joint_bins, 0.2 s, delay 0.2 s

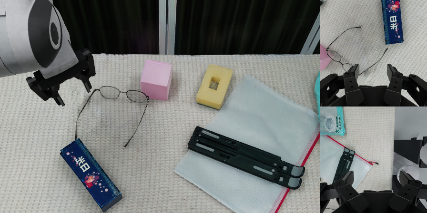R joints 0 -41 -1 -154 -1 112 45, 320 -254 298, -3 -1 -100, -100 -1 3, 85. L joints -7 15 8 -121 -13 135 112, 573 235 149, 0 -12 -99, -53 84 -10, 53. Camera 115 35 807, 54 1 -84, 3 -100 0

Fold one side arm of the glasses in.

128 128 128 128 128 128 128 255 131 137 125 136 129 128 137 158
